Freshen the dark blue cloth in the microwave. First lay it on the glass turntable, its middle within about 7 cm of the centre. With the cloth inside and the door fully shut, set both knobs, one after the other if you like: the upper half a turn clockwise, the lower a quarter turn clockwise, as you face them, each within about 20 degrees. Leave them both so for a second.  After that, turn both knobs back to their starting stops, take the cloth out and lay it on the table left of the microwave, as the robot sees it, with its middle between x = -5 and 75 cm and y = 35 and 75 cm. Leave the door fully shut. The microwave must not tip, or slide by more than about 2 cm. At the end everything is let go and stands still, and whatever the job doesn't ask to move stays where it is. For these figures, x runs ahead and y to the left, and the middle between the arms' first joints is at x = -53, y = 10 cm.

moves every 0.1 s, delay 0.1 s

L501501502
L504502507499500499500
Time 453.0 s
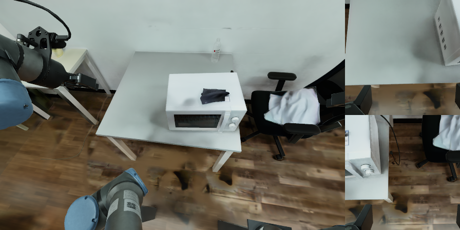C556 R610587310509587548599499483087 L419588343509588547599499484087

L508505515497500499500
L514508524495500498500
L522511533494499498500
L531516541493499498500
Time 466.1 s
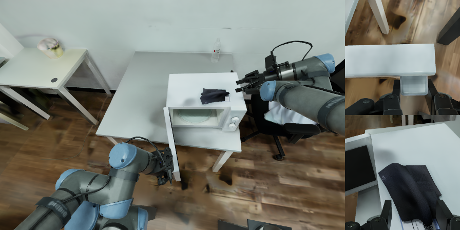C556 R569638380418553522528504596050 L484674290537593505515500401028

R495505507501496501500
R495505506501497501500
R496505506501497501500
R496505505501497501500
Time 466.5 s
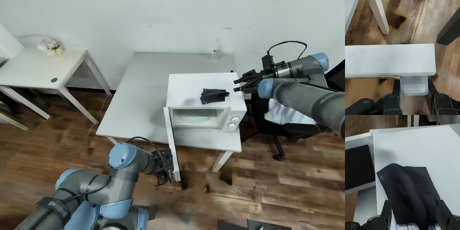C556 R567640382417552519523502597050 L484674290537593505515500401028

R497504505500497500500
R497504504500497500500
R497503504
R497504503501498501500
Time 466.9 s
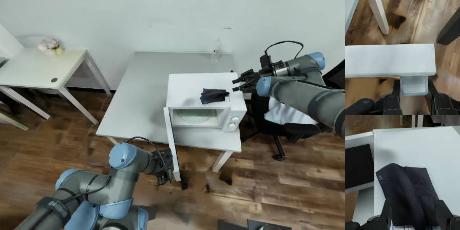C556 R566641384416552516520502598050 L484674290537593505515500401028

R497503503
R498503503501498501500
R498502503
R498502502500498500500
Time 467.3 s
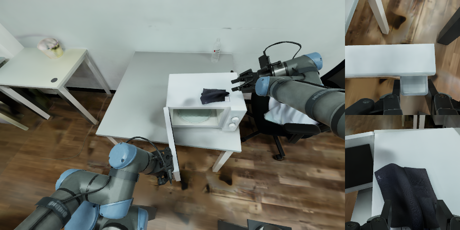C556 R565642385415551515518501598050 L484674290537593506515500401028

R498502502
R498503502500498500500
R498503502
R498503503
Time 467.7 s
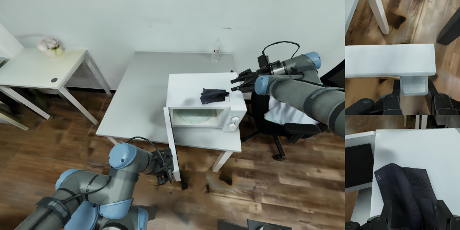C556 R565642386415551513516501599050 L484674290537593506515500401028

R498502503500499501500
R498502503
R498502502501498501500
R499502502
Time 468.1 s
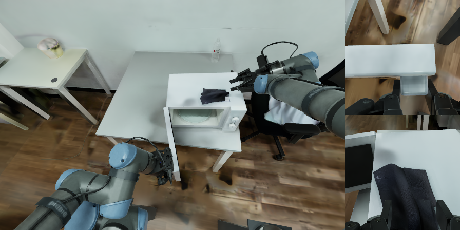C556 R564643386414550513515501599050 L484674290537593506515500401028

R499503502
R499502501
hold
hold
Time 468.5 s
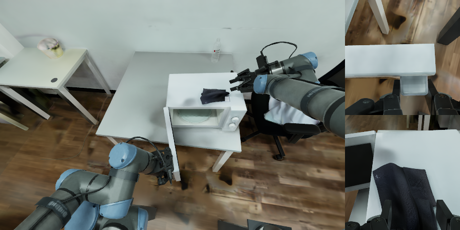C556 R564643387414550512514500599050 L484674290537593506515500401028

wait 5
R496505501
R493509501
R491513501
R492512500
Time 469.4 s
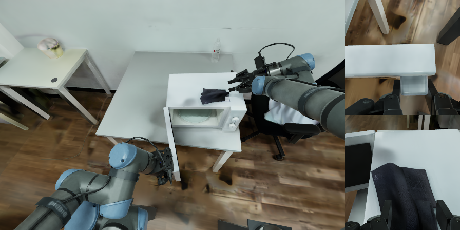C556 R563645387414550512514500599050 L484674290537593506515500401028

R493512500
R494510500
R495509501
R495508501
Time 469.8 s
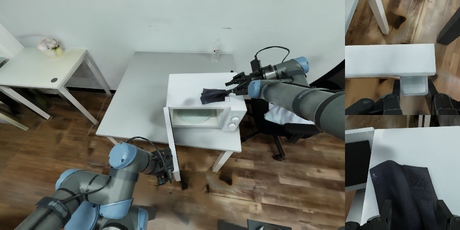C556 R560649388414550512514500599050 L484674290537593506515500401028

R496508500
R496507500
R497506500
R496506500
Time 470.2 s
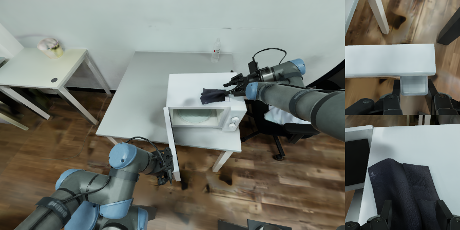C556 R558651388414550512514500599050 L484674290537593506515500401028

R497506500
R497506500
R498505500
R498504500
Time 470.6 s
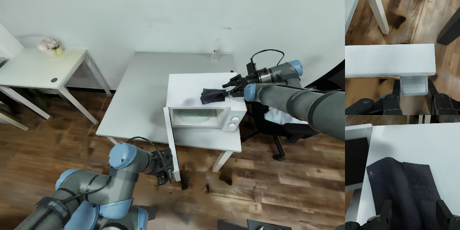C556 R557653388414550512514500599050 L484674290537593506515500401028

R498504500
R498504500
R498504499
R499503499
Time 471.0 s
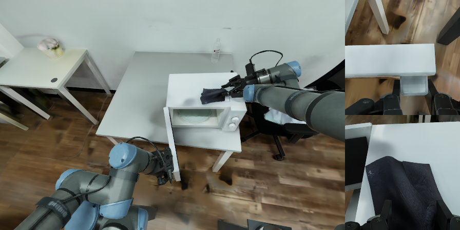C556 R556654388414550512514500599050 L484674290537593506515500401028

R499503500
R499503500
R499503500
R499503500
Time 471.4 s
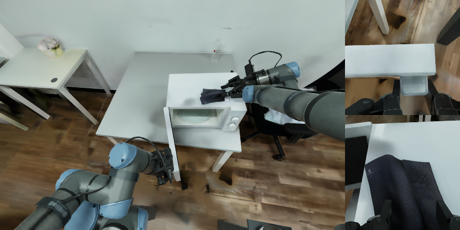C556 R556655388414550512514500599050 L484674290537593506515500401028

R499503500
R498504500
R498503500
R498504500
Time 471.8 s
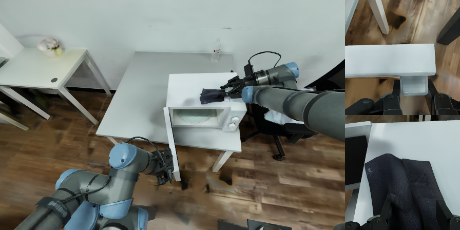C556 R555656388414550512514500599050 L484674290537593506515500401028

R500502500
R500502499
hold
hold
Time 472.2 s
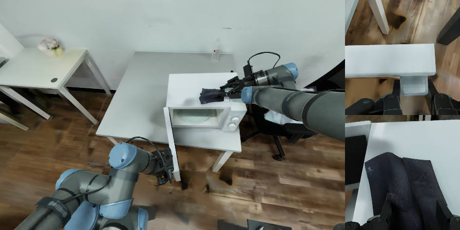C556 R555656388414550512514500599050 L484674290537593506515500401028

hold
hold
hold
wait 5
R500499500500500500460
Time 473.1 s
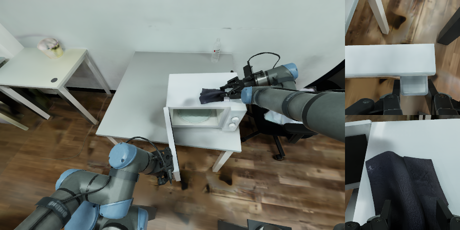C556 R555657388414550512514500599050 L484674290537593506515500401028

R500500500500500500460
R500500500500500500460
R500501500500500500468
R501502500500500500483
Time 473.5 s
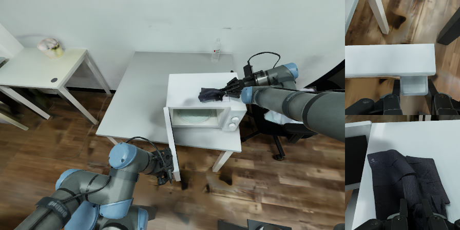C556 R555656388414550512514500599016 L484674290537593506515500401028

R501502500500500500484
R500502500500500500484
R500502500
hold
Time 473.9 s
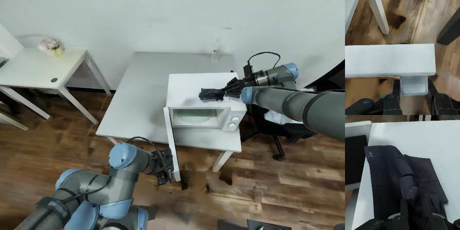C556 R555656388414550512514499599015 L484674290537593506515500401028

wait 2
R501488500
R501474500
R500463495501503501490
R499463490502505503490
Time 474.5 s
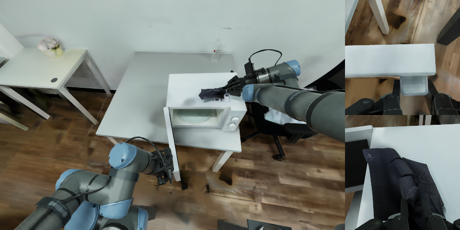C556 R555651388414550512514500599015 L484674290537593506515500401028

R498468478504511506490
R497471471505514508490
R497473464506518510490
R497472465506518510490
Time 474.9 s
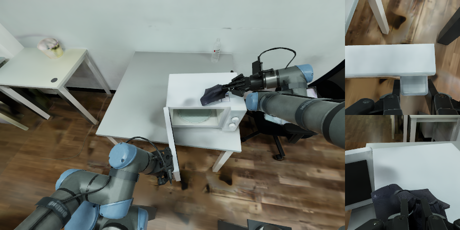C556 R554639380413542527528496596015 L484674290537593506515500401028

R497473464506518510490
R497473464506517509490
R497473464506517510490
R497473465506518510490
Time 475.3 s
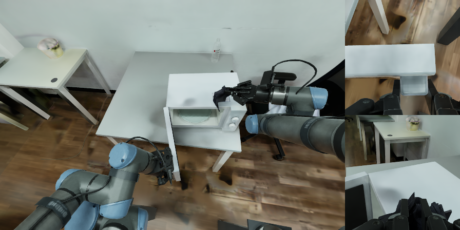C556 R553630367418529549550494587015 L484674290537593506515500401028

R497473465506518510490
R497473464506518509490
R497473464506517510490
R497473463506518510490
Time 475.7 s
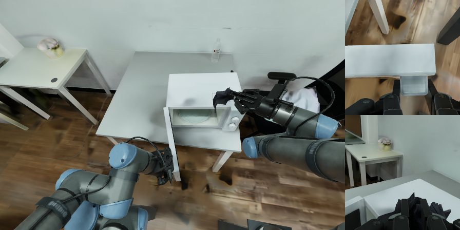C556 R552620354429515569569495572014 L484674290537593506515500401028

R497473464506518510490
R497473463507518509490
R498483477504511506490
R499493490502504503490
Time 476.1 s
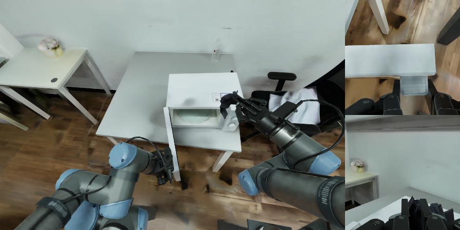C556 R551611341445501583583499555014 L484674290537593506515500401028

hold
hold
hold
hold
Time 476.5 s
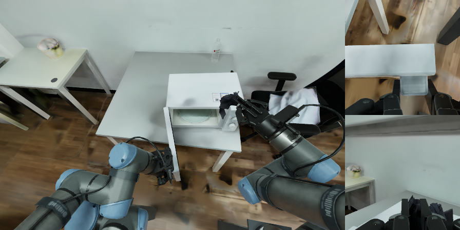C556 R551610339446500584584500554014 L484674290537593506515500401028

hold
hold
hold
hold
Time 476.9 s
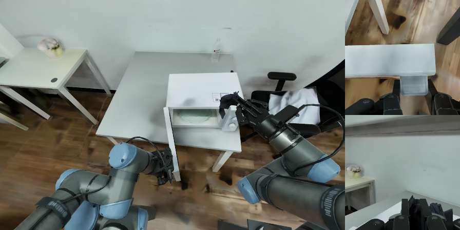C556 R551610339446500584584500554014 L484674290537593506515500401028

R499504502
R494516508498500499490
R488534515495501498490
R482552521493502497490
R479567522491502497490
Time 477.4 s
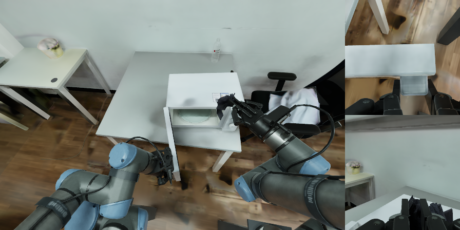C556 R548617343447504585585501553014 L484674290537593506515500401028

R478579520491502496490
R478587515490502495490
R480591509490502494490
R484590503491502493490
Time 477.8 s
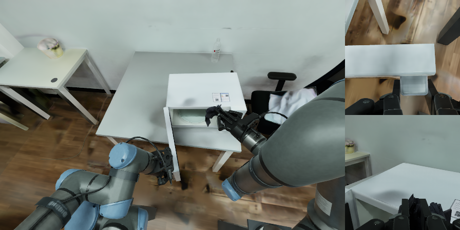C556 R540646350450516585586502551014 L484674290537593506515500401028

R489583497492502494490
R494572493494502494490
R497555492495502496490
R499535494497501497490
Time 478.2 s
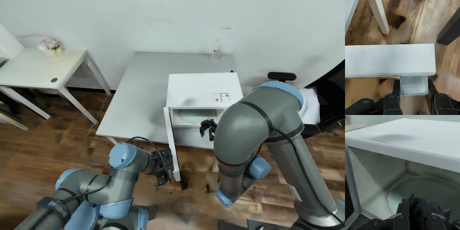C556 R537675349453528584588501548014 L484674290537593506515500401028

R499515497
R500503499
hold
hold
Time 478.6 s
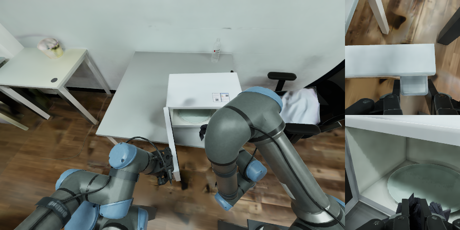C556 R537681348454530584588500548014 L484674290537593506515500401028

hold
hold
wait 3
R499500506501501500490
R498500512502502500490
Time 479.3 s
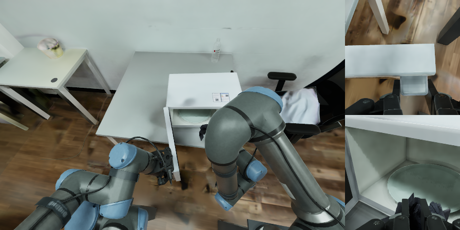C556 R537681348455530584588500548014 L484674290537593506515500401028

R497499517503504501490
R497499517503504501490
R496499516503504502490
R497500516502503501490
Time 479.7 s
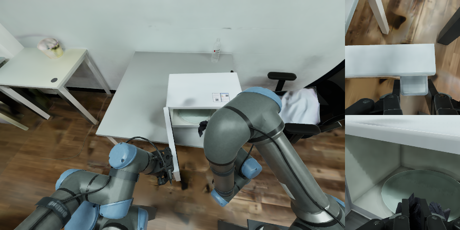C556 R536681353458527587590499544014 L484674290537593506515500401028

R497500516502503501490
R498500511
R498499512502503501490
R498500513502503501490
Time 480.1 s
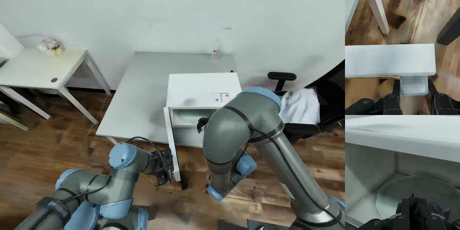C556 R534680358460524589591499541013 L484674290537593506515500401028

R497500517503504501490
R498501516503504501490
R498501516503504501490
R497501516503503501490
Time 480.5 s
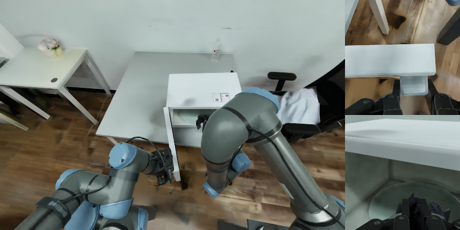C556 R534680364464520591593499536013 L484674290537593506515500401028

R497501516502503501490
R498501511
R499501511501503501490
R498502512502503501490
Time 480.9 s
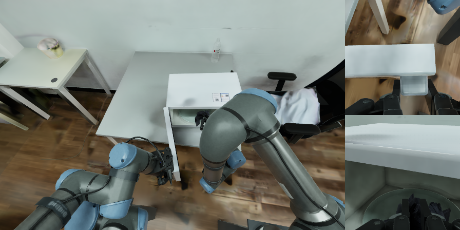C556 R533680369467518593594500533013 L484674290537593506515500401028

R497502516503503501490
R496503516502503500490
R497502516502503500490
R498502516502503501490
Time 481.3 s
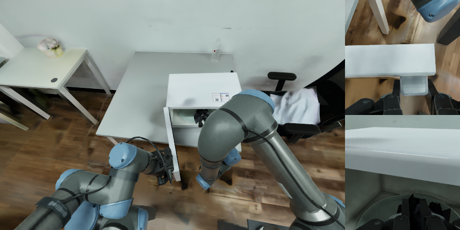C556 R531680375471514595595500530013 L484674290537593506515500401028

R497502515502502501490
R497503515502502501490
R497504515502502500490
R497505516502502500490
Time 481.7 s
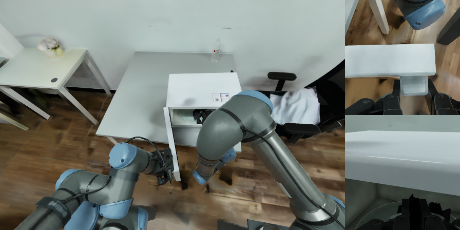C556 R530680380473511596596500527013 L484674290537593506515500401028

R497505516501502500490
R497505516501503501490
R497505515
R498504514501502500490
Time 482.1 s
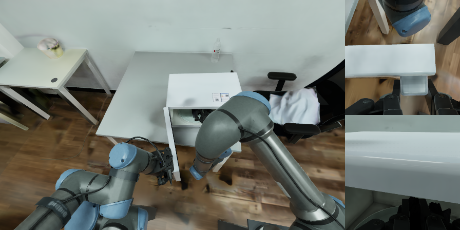C556 R529681386476509597597500524013 L484674290537593506515500401028

R497505513501501500490
R497505514502502500490
R497506515
R497506516501502500490
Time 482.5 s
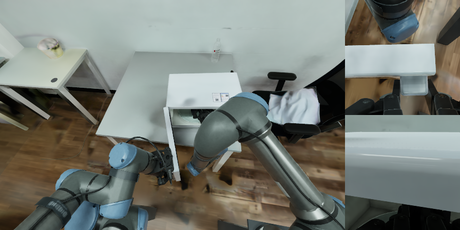C556 R527682391478507597597500522013 L484674290537593506515500401028

R497506515501501500490
R496506515502502500490
R498505513
R499509505499501500490
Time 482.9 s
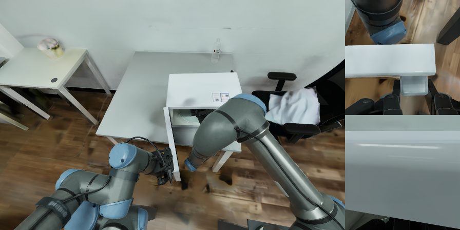C556 R526684397479505598598500521013 L484674290537593506515500401028

R501513496497500500490
R502516491496500500490
R501512493
R501512494498500499490
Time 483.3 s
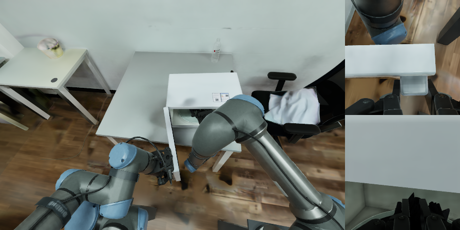C556 R526687396480508598598500520013 L484674290537593506515500401028

R501513494498500499490
R502515493497500499490
R501512493
R501511494497500500490
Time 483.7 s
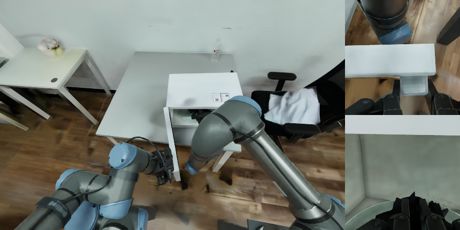C556 R526691394480511597598500520013 L484674290537593506515500401028

R501510494
R502510495497500499490
R501509495
R501509496
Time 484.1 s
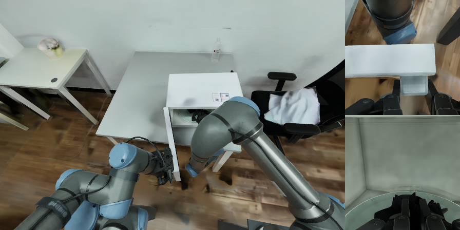C556 R527694392480514597598500520013 L484674290537593506515500401028

R500508496499500500490
R500506497
R501506497
R501506497498500500490
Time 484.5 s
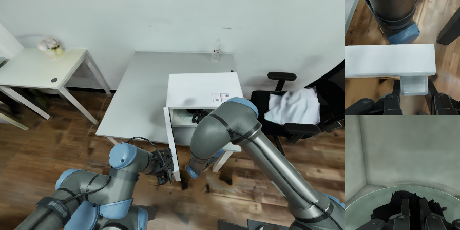C556 R527697391480515597598500520013 L484674290537593506515500401028

R501506497
R500505497
R500503498
R500504498
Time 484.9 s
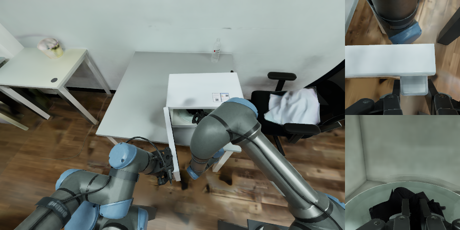C556 R527698390480516597598500520013 L484674290537593506515500401028

R501505498499500499490
R501504498
R501504498
R500503499
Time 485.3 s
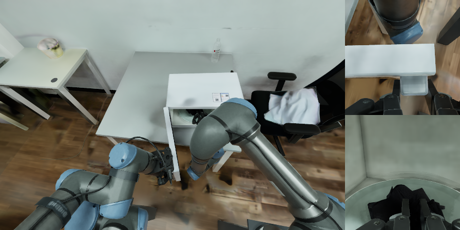C556 R527699389480517596598500520013 L484674290537593506515500401028

R500504498
R500504498499500500490
R500504498
R501504498
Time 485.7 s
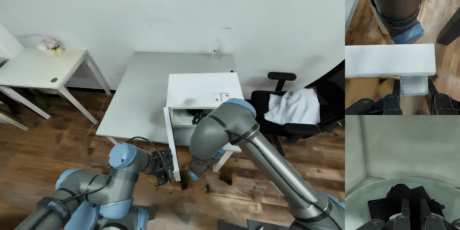C556 R527700389480518596598500520013 L484674290537593506515500401028

R500503499
R500504498
R500503499499500500490
R500502499
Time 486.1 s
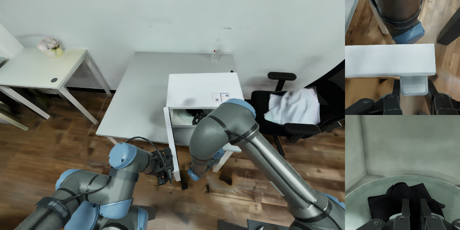C556 R527701388480518596598500520013 L484674290537593506515500401028

hold
hold
hold
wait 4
R500501500500500500539
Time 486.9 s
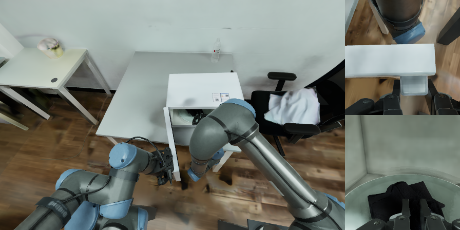C556 R527701388480519596598500520013 L484674290537593506515500401028

R500501500500500500539
R500501500500500500539
R500500500500500500527
R500500500500500500513
